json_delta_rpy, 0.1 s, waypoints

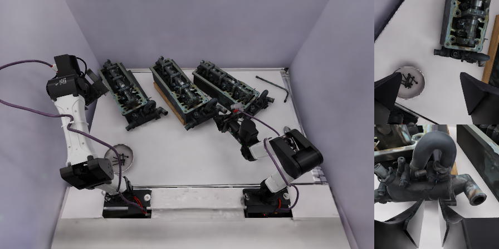R 351 -105 116, 84 54 -9, 52 -83 -17, 21. L 318 404 311, 55 26 -80, 63 -75 19, 86. Camera -169 40 963, 49 0 -87, -1 -100 -1

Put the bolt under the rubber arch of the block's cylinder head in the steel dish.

{"right": {"position": {"x": 4.4, "y": 0.5, "z": 3.6}, "rotation": {"roll": 0.2, "pitch": -1.0, "yaw": -0.1}, "grip": 0.25}, "left": {"position": {"x": 0.5, "y": -0.3, "z": 0.0}, "rotation": {"roll": -0.1, "pitch": 0.0, "yaw": -0.6}}}
